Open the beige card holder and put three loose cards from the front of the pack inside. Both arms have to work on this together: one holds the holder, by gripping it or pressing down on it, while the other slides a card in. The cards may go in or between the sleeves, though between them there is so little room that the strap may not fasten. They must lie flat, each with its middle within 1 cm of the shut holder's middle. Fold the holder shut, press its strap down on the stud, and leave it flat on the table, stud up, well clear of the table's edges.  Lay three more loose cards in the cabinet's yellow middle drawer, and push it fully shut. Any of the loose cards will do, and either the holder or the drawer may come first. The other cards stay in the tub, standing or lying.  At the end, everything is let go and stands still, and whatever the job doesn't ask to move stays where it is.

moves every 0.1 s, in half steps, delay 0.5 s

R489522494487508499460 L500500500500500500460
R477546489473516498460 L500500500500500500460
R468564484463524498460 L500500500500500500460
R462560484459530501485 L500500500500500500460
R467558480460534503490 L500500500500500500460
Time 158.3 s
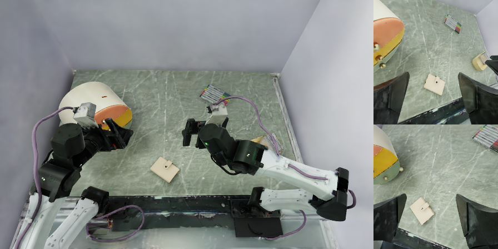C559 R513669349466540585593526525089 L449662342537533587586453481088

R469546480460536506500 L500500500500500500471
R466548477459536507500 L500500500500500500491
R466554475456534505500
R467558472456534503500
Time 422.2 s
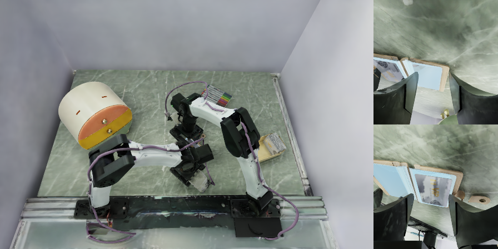C559 R511730360488598484567520572062 L504730336512598515434519427055

L479514490493498506500
L479514488493498506500
L479514490493498506500
L479514490493498506500
L479514490493498508500
R501494504 L482506492493498508500
R504488507 L484498493493498508500
R501478506 L488488492493498508500
R499470504 L491480496493498506500
R491472496 L495472497493498506500
R488478492 L507460503
R488488490 L511462502
R488496490 L507472496
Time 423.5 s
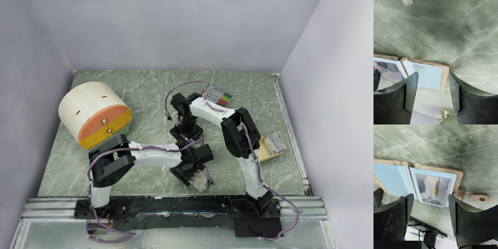C559 R511729360488598484567520572062 L504730336512598515434520427055

R498506500503504497500 L496484491
R506516509505504495500 L496486489
R514524515505504495500 L496492489
R518530517505504493500 L498498490
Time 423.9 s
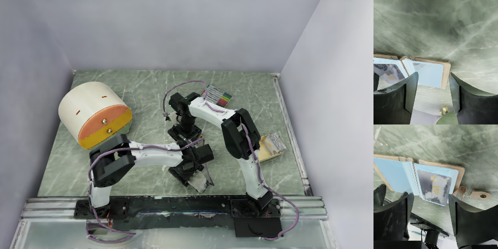C559 R508726357486597482565523572062 L502729335508599514433515427055

R516528517505502495500 L501500494
R516522517505502495500 L507502496499500494500
R516520517505502493500 L508498498498500492500
R516518515505502493500 L510498498498500492500
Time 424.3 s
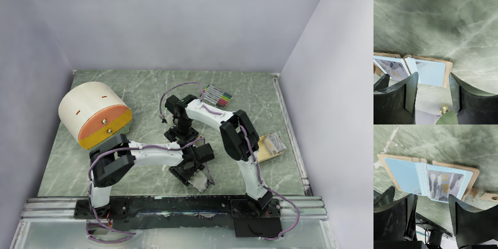C559 R505726354485597481565524572062 L502729335507599513434515427055

R513516512505502493500 L510500498499500494500
R510516510505502493500 L509502496
R510514506505502493500 L510504498
R507514503505500493500 L508504498
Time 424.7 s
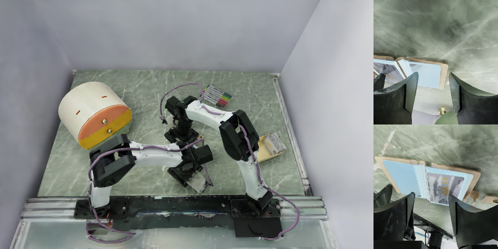C559 R505728354485597481565524572062 L500730335506599513434514426055

R509514502505500493500 L508504498
R510512506505500493500 L508504498
R512512510505502493500 L508504498
R513510512505502493500 L508504498
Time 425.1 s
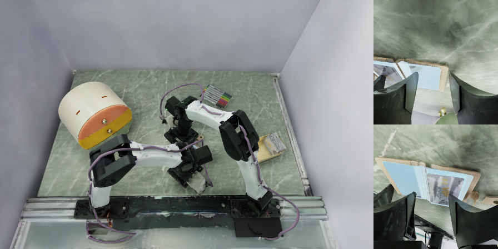C559 R504728354484597481565524572062 L500731335507599513434514426055

R513510512505502493500 L508504498
R513510512505502493500 L507504496
R513510512505500493500 L507504496
R513510512505500495500 L508504498
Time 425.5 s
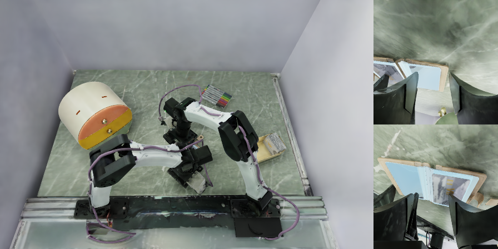C559 R504728353485597481565524572062 L500731335507599513434514426055

R510510508 L508504498
R508508507 L508504498
R507508505 L508504498
R505508505 L508504498
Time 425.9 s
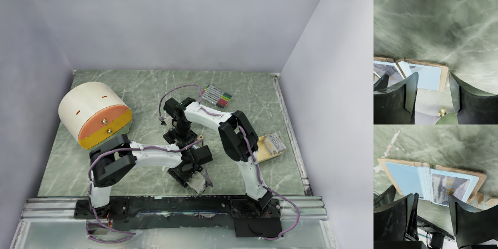C559 R504728353485597482566524572062 L500731335507599513434514426055

R505506503 L508504498
R505506503 L508504498
R505506503 L508504498
R502506502 L508504498
R502506502 L507504496
